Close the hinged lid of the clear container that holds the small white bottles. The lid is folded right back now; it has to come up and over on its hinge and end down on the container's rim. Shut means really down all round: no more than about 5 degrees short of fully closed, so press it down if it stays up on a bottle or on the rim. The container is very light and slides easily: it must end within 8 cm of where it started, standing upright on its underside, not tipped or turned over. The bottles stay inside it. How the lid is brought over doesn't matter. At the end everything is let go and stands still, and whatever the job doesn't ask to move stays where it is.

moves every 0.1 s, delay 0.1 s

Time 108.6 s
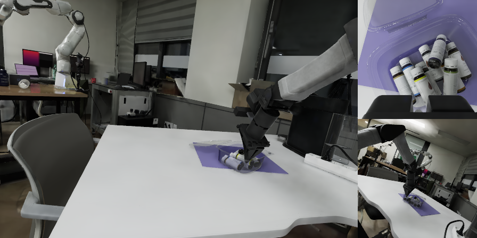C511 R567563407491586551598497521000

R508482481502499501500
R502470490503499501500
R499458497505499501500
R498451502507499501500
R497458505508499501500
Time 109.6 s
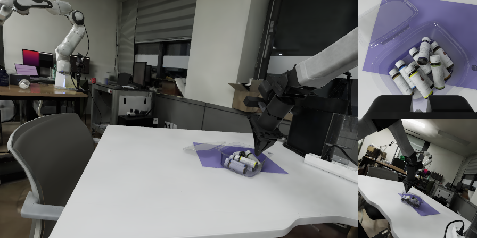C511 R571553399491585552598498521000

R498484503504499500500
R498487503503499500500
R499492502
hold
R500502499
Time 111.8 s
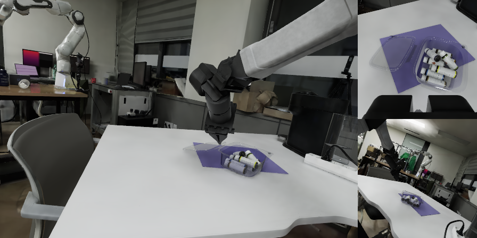C511 R537544392535559573592492462000

R478542538527513482500
R489542535519509482500
R498541526510506481500
R503540520503505482500
R504540519501504483500
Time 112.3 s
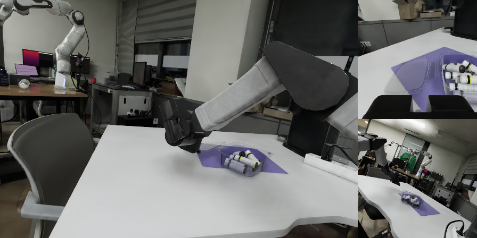C511 R523557412551519584585506448000

R504536514499503486500
R507535508497503487500
R510528503496503490500
R511522500497503493500
R511518499497503495500
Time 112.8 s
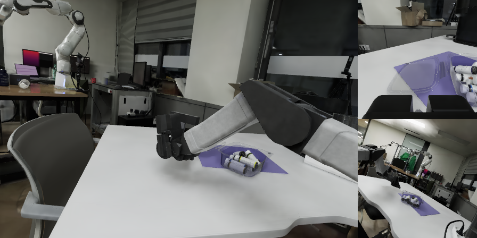C511 R521563418552511585585499448000

R509518498498503496500
R509520498498503497500
R509522497498503497500
R508520497498502497500
R506513498
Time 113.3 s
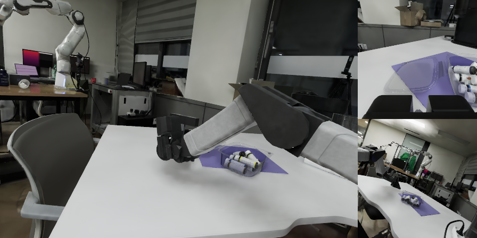C511 R522566418554510584584496446000

R503504499
hold
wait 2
R504504501500501500500
R508507504501503499500
R514510509501503499500
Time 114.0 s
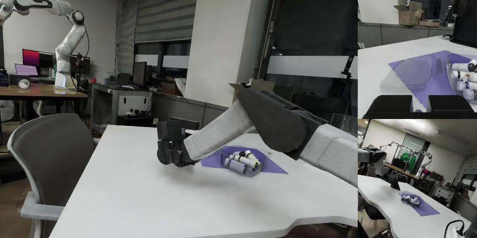C511 R523568418555510583584495445000

R518513512500504498500
R520509518
R518502523
R513496524
R515496526
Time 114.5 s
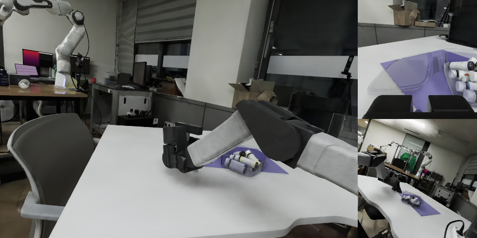C511 R530571422559508581581494442000

R509493523
R499489517499496500500
R493491511499495501500
R491494506500495501500
R490495505501496501500
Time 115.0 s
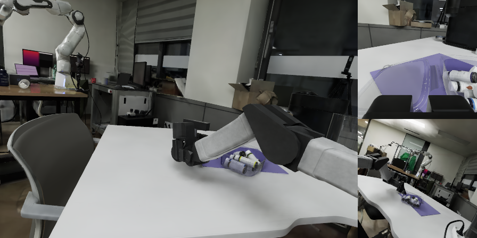C511 R536570429561508578579493439000

R490495504501496501500
R490495504501496502500
R490495504501496502500
R492495504501497502500
R494496503
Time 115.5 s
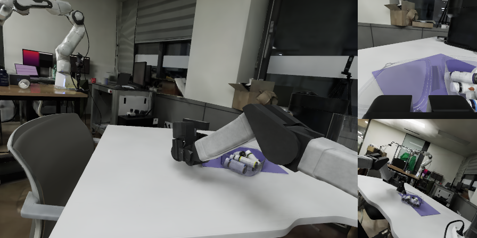C511 R535569429560508580580493440000

R496499501
R498502499
R499503499
R499503499
R499502499
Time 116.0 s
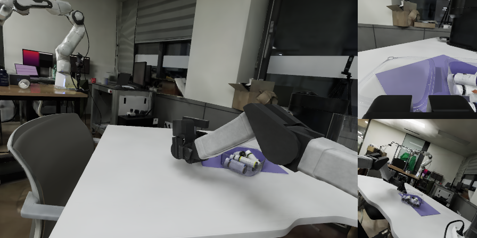C511 R535568430559509580581494441000

R499502499
hold
hold
hold
hold
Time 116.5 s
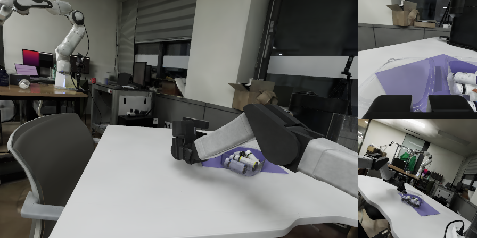C511 R535569430559509580581494441000

hold
hold
hold
hold
hold
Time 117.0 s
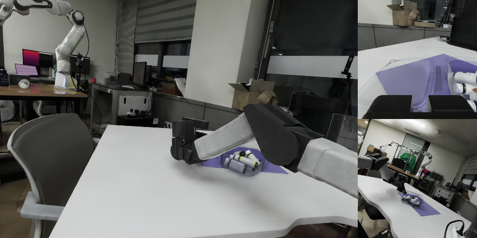C511 R534569430559509580581494442000

hold
R499494501
R499489503
R499481504
R499475504
R500468503
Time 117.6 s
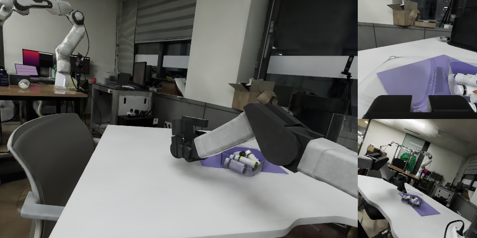C511 R534568430559510581581492442000

R500457504503500502500
R502446504504500502500
R505436503504500503500
R511431500504501503500
R517432498504501503500
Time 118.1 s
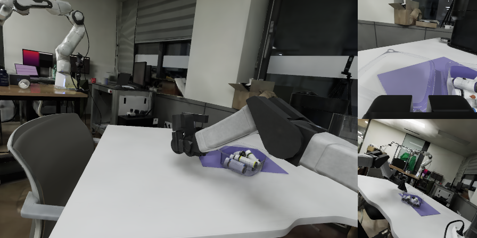C511 R534563430558511581582491443000

R524438497504501502500
R527443496504501502500
R535450497502501501500
R542454498
R546460498501502502500
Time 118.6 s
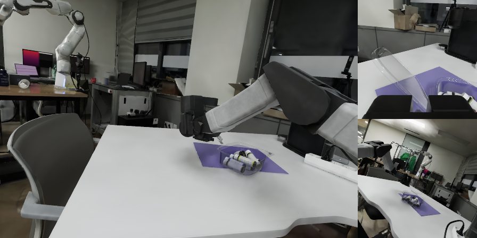C511 R539548427557510582582493444000

R548465497
R547471496500502503500
R545477495498501504500
R540481494496501506500
R536483493495500508500
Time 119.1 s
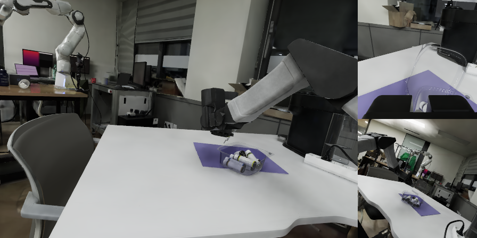C511 R555544425558515580581490443000

R528483494497500510500
R522483496498500510500
R514482498501500508500
R509481498503501506500
R507480498503501504500
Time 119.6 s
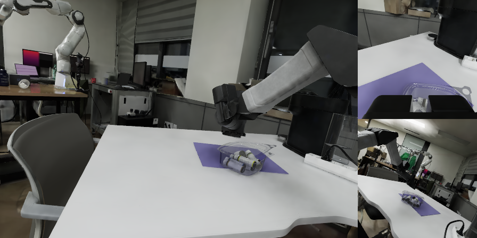C511 R562546424557527578582490444000

R508479497503501503500
R508478498503501503500
R509478498503501502500
R509480498503501502500
R508487498
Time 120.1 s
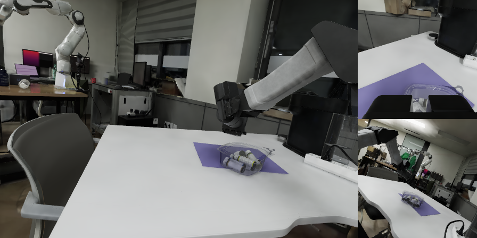C511 R563543423556527578582494444000

R505496499
R501503499
R499505499
R499503500
R499502500
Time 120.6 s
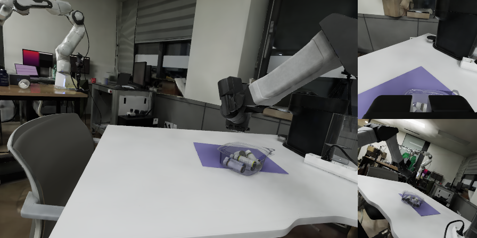C511 R564540423556527578582495443000

R499502500
R499502500
R499502500
R499502500
R499502500
R499502500
R499502500
R500502500
R500502500
R495498493498500501520
R491495486496500502520
R485488477494501504540
R475474472496500507526
R466462470499500511533
R463455472502501513516
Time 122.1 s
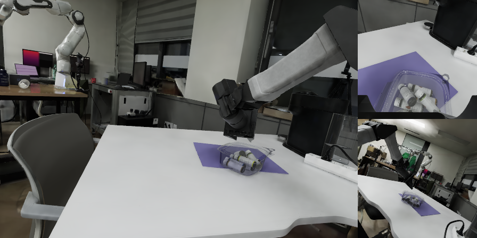C511 R563545412557539572581483444053

R467456479505502514516
R471462484506502513507
R480472492506502511505
R487478499506501508500
R491480503505501506500
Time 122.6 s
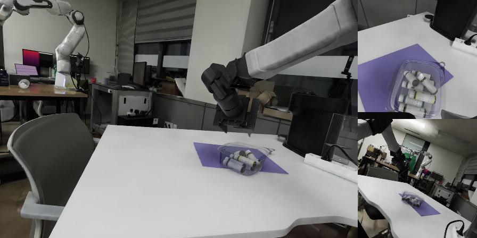C511 R553537403555546569582488443074

R494480503504500504500
R494480503504500503500
R494482503504500503500
R495483502503500502500
R496487501
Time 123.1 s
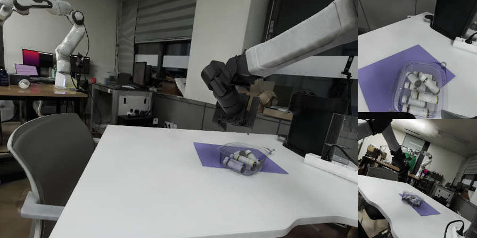C511 R552535404554546570581492442074

R497492500
R499497499
hold
R501502499
hold
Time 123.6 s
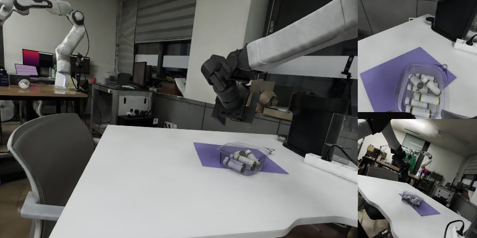C511 R551532404553546571582494442074

hold
hold
hold
hold
hold
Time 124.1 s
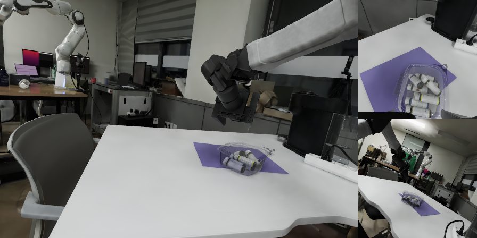C511 R551532404553546571581494442074

hold
hold
hold
hold
hold
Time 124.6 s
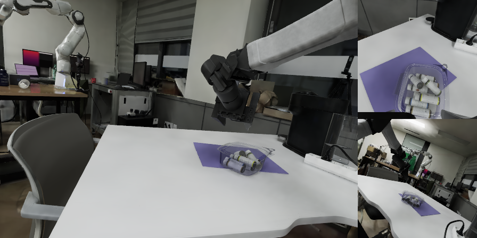C511 R551532404553546571582494442074

done
